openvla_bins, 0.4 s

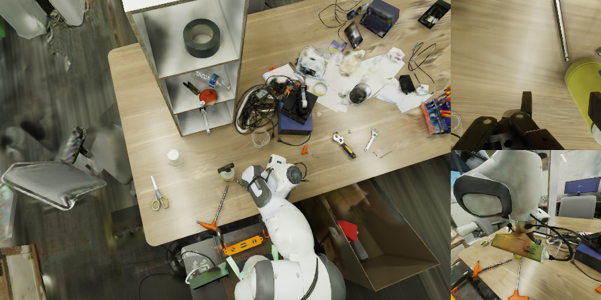R 149 128 1273, -27 12 96, -85 44 -29, 47. Camera 1427, 2 -27 -96

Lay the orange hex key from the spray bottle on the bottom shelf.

140 162 135 142 128 105 149
